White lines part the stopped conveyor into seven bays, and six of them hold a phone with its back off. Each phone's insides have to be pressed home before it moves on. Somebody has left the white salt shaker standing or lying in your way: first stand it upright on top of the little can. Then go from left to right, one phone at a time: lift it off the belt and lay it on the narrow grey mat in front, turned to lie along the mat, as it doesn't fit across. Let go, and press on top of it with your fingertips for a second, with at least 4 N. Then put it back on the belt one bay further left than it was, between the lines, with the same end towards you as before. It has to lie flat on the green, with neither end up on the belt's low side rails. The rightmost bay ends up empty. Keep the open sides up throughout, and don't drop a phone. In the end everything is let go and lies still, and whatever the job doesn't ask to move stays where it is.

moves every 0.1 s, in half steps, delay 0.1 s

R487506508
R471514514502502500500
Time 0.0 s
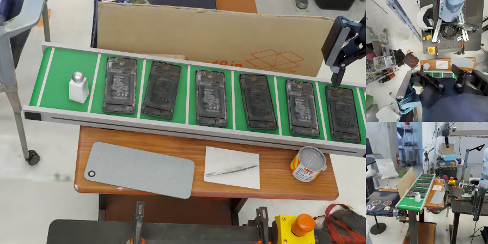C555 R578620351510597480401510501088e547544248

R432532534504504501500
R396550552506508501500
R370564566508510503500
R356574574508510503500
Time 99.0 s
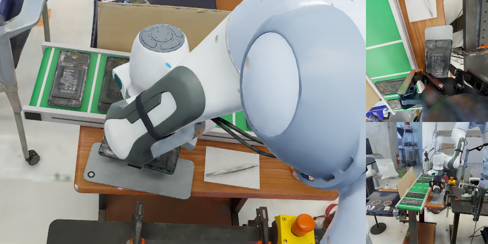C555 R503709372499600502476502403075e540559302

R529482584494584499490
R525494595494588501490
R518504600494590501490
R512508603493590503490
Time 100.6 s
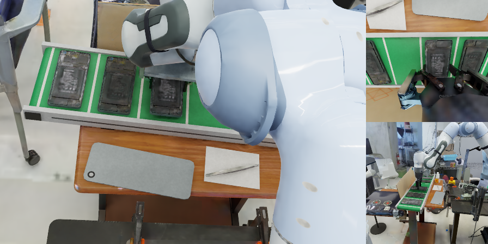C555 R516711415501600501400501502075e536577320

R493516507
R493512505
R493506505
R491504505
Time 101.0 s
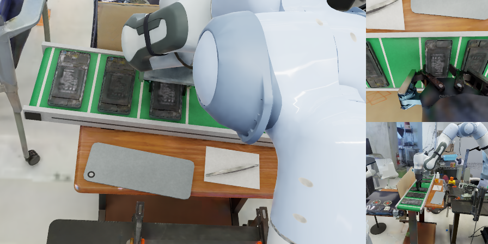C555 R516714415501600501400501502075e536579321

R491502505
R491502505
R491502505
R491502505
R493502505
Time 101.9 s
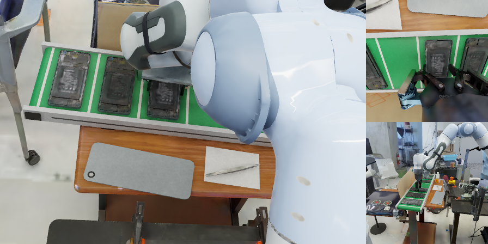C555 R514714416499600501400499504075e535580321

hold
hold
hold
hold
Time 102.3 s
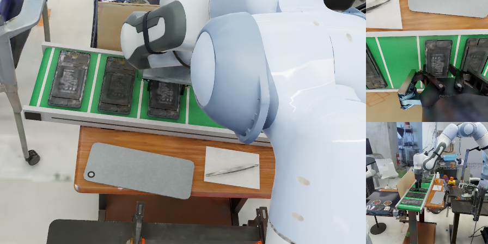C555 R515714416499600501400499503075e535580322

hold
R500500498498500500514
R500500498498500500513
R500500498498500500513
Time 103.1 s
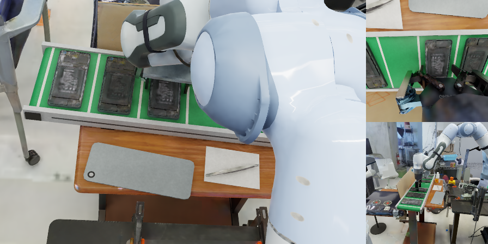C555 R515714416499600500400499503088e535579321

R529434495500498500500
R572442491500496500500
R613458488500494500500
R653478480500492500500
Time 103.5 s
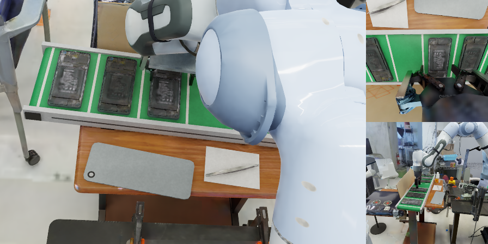C555 R519707418500600500400500502088e537577320

R672492475498492500500
R676496474500492502500
R672494475500492502500
R660492477502490502500
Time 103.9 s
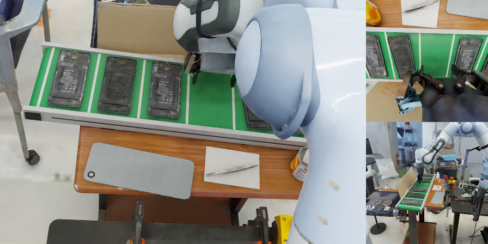C555 R545706417501600499400500498088e546575319

R649490479502490502500
R610490483502492500500
R579490486502494500500
R536490492
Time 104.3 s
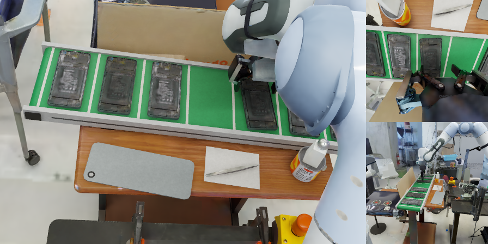C555 R569706415500600499400500494088e555575318

R509490495
R496490497
R496490497
R497492495
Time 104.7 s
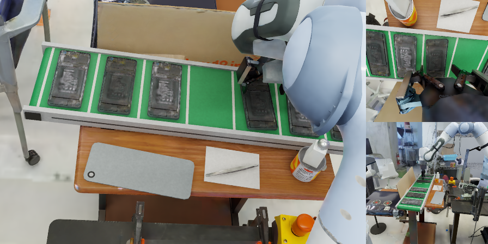C555 R572706415500600499400500492088e557575317

R499494496
R499496494
R501500492
R501500492
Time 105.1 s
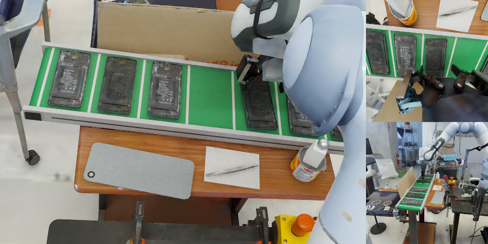C555 R571705415500600500400500492088e557574317

R503502496
hold
hold
hold
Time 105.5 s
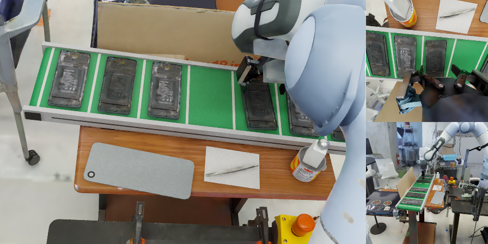C555 R571705414500600499400500493088e557574316

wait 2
R502514500
R502526498
R502538498
R502548500
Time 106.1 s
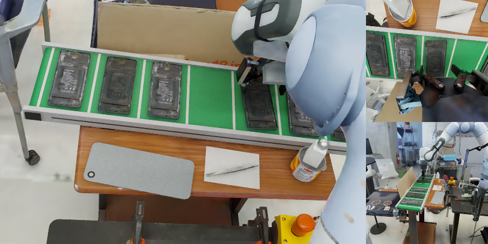C555 R571706414500600500400500493088e557574317

R503550505
R505548507
R505542509
R506536511
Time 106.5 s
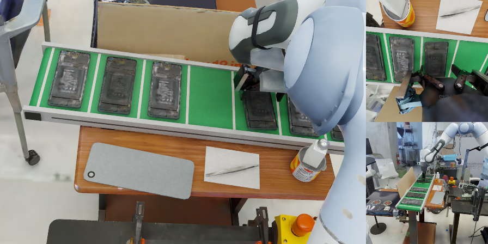C555 R571711412499600500400499493088e557576318

R506526511
R506520513
R506516513
R506514513
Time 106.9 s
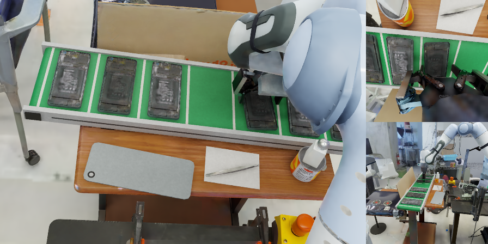C555 R571713412499600500400499493088e557577319

R506514513
R506514513
R506514513
R506512511
R507508509
R505502505
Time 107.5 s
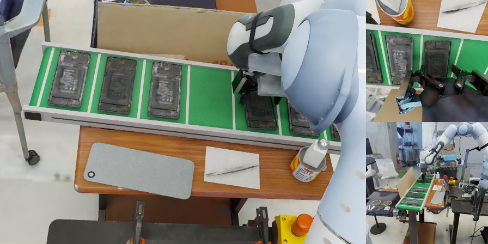C555 R571715413500600500400500492088e558578320

hold
hold
R498496498
R499498496
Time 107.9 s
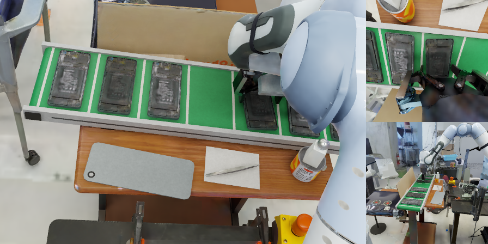C555 R572715414500600500400500492088e558579320

R499498496
R499498496
R499498496
R499498496
R499498496
R499498496
R499498496
R499498496
R499498496
R499498496
R499498496
R499498496500502500474
R499498496500502500474
R499496496500502500477
R498496498500502500487
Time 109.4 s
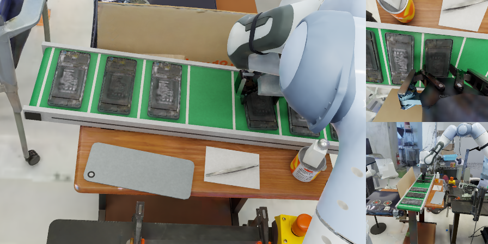C555 R572715414500600500400500492075e558579320

R500496498500502500488
R500496498500502500488
R500478498
R500460500
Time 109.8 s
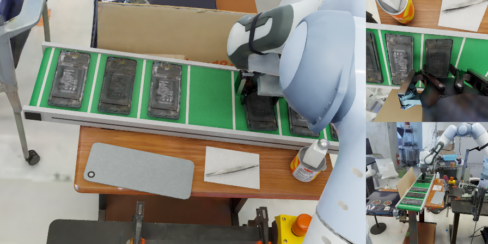C555 R572715414500600500400500493075e557579320

R480442489500490500490
R462430474500478502490
R418446444498454502490
R386464417498434502490
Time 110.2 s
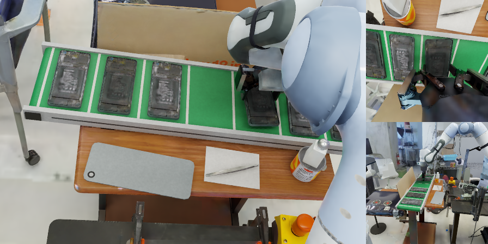C555 R569709413500600501401500488075e556575317

R359482396498418502490
R348490388502412500490
R348492388504408501490
R350490389506406501490
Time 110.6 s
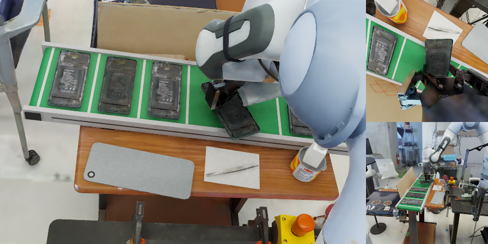C555 R548707399500600498412499453075e551566310

R353486393506406503490
R354484398506406503490
R356490402506406503490
R355496406506406503490
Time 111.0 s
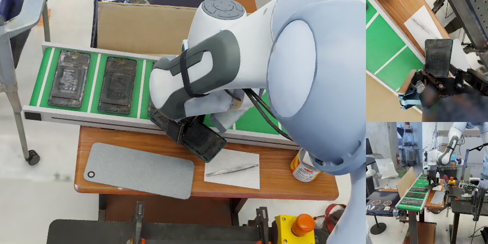C555 R525707381500600497442498418075e546560303

R375524423508418503490
R394552440508430503490
R434564469506454503490
R462570494505472505490
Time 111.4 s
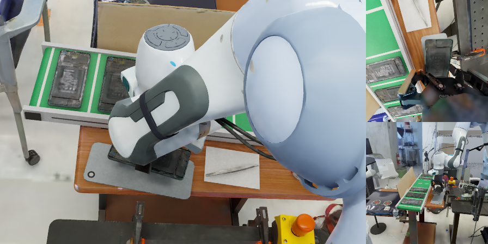C555 R506711367502600498478498402075e540558301

R481564517503486507490
R490556527503492507490
R487544530505496507490
R482534534505496505490
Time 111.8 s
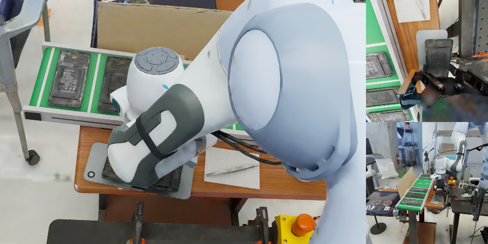C555 R505719363502600497486498401075e539562305

R481526531505496505490
R479522529505498505490
R479516527505498505490
R481512527505500505490
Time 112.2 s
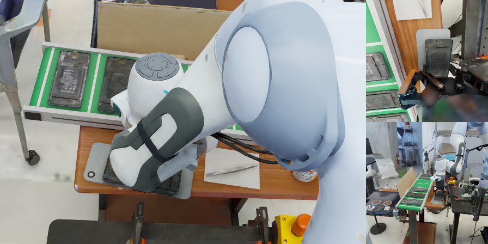C555 R505722363502600498487498401075e538564308

R481510529505500505490
R483508530505500505490
R483508530505498505490
R481508527505498505490
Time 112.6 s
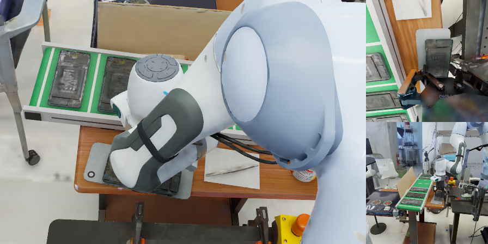C555 R505722364502600498487498401075e538564308

R484510524
R489508517
R494506509
R497502504
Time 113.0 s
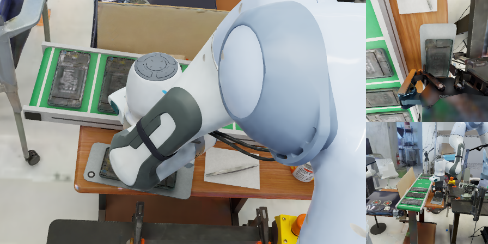C555 R503723367500600500487500401075e538565310

hold
R502496498
R502496498
R502496498
R502496498
R502496498
R502496498
R502496498
R502496498
R502496498
R502496498
R502496498
R502496498
R503496496
R503498496
R501498496
R501500496
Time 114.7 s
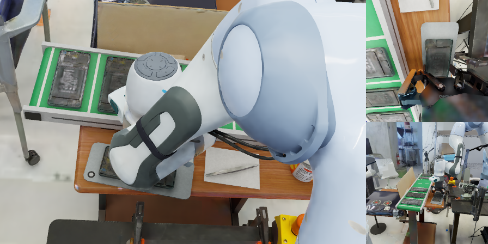C555 R503723367500600500487500401075e538566310

hold
hold
hold
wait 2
R500500500500500500514
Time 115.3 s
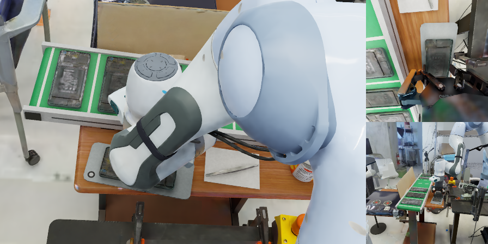C555 R503723367500600500487500401075e538566310

R500498500500500500513
R500496498500500500513
R501494496500500500505
R501478494
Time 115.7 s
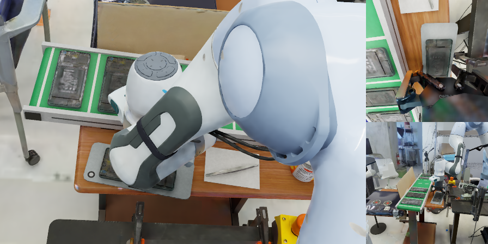C555 R503723367500600501487500401088e538565309

R502460490
R501466492
R502478490
R503496492494502499500
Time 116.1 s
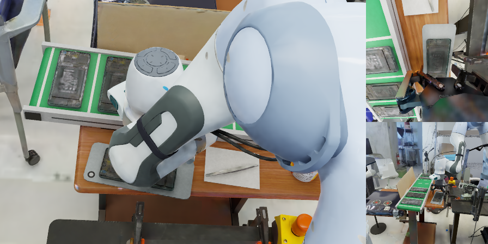C555 R503718368500600503488503401088e538563307

R501508492492502501500
R501512494492502501500
R499512494494502501500
R499512496494500501500
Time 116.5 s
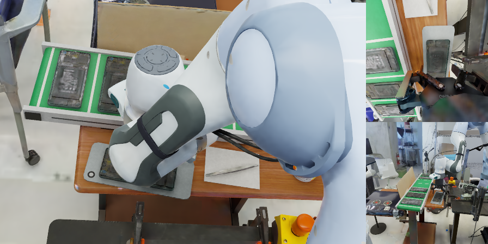C555 R503718367500600502487502401088e539562306

R499512496494500501500
R499512496494500501500
R499512496494500501500
R497510495
R496510499
R498508502
R497506506
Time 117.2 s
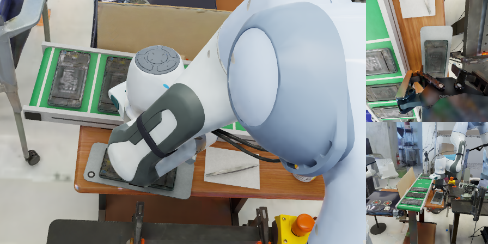C555 R503718366500600500487500401088e539562306

R497504506
R497502504
hold
hold
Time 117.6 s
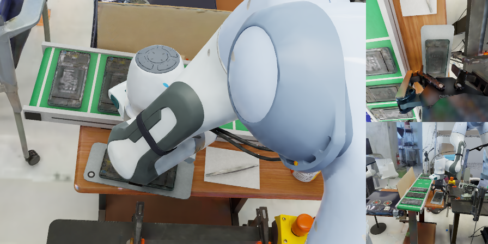C555 R503719367500600500487500401088e539563307

hold
hold
R502498500500500500460
R502500498500500500460
R502500498500500500460
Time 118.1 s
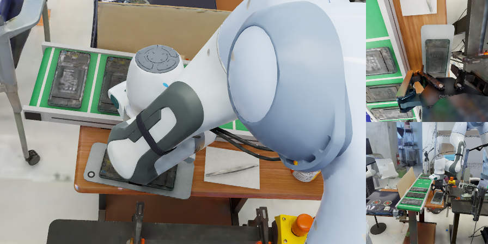C555 R503719367500600500487500401080e539563307

R502500498500500500460
R502500498500500500460
R502500498500500500460
R502500498500500500460
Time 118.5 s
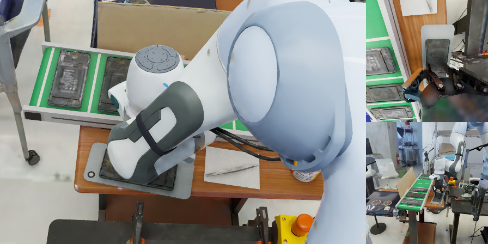C555 R503719367500600500487500401043e539563307

R502500498500500500462
R500500498500500500472
R500500498500500500481
R500500498500500500491
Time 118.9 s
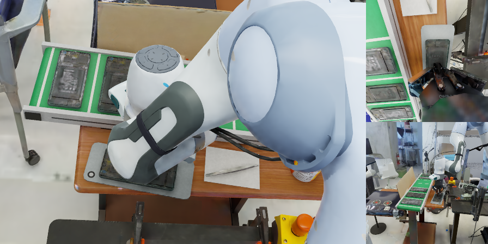C555 R503719367500600500487500401005e539563307

hold
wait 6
R504520490
R504524486
R504526486
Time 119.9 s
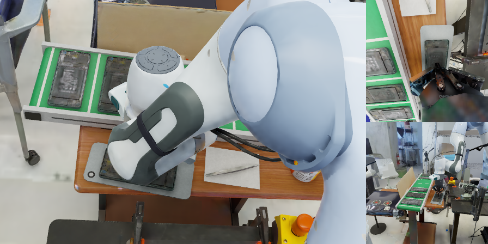C555 R504720366500600499487499401000e539563307

R502522490
R502522490e492508509
R502524486
R502526486
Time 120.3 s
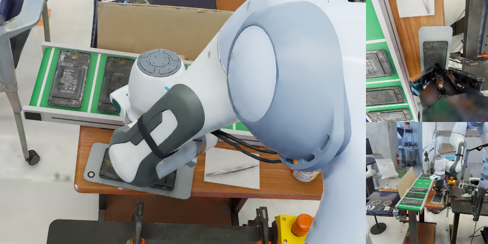C555 R504720365500600499487499401000e539563307

R502524486
R502524486
R502524486
R502524488
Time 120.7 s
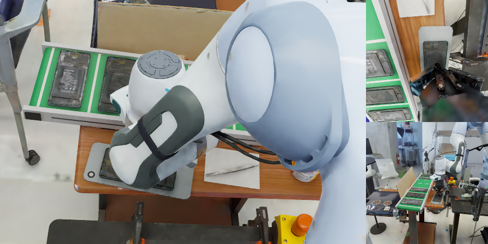C555 R504720365499600500488499401000e539563307

R502522488
R502522488
R502522488
R502522488
R502522488
R502522488
R502522488
R500500500
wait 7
R500490500500500500540
R500480502500500500540
R499484506500502500540
R498488510500502498540
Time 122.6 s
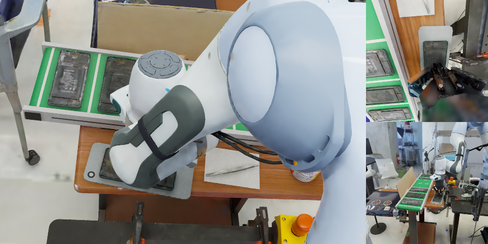C555 R504720365499600499487499401017e539563307

R498492512500502498540
R495496515500502498540
R495502515500502498540
R494508513500502498540
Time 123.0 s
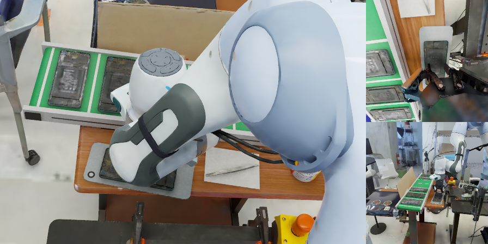C555 R504720366499600500487499401052e540563307

R494516511500502498532
R494522509500502498523
R494524511500502498514
R494524513502502498505
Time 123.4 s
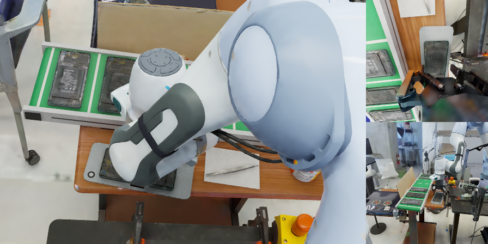C555 R504720366499600499487499401086e539564308

R494522513
R494520513
R492516515
R492512515
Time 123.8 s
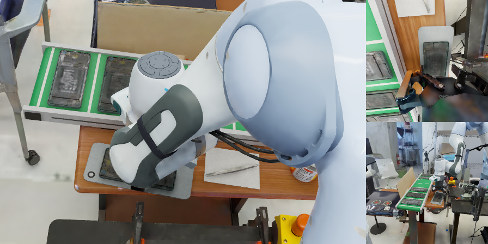C555 R504723365500600498487498401088e539565309

R489510517
R489508517
R489508517
R491508517
R492508513
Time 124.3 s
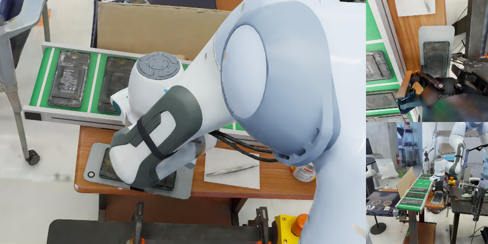C555 R504723366500600499487499401088e538565309

R494506509
R497504506
hold
hold
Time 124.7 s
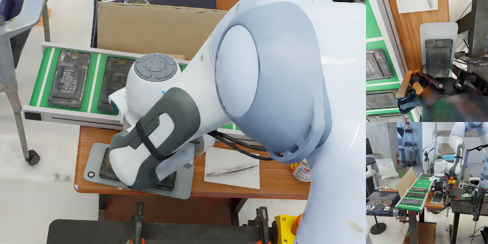C555 R503724367500600500486500401088e538566310

hold
hold
hold
R500498498500500500474
R500498498500500500474
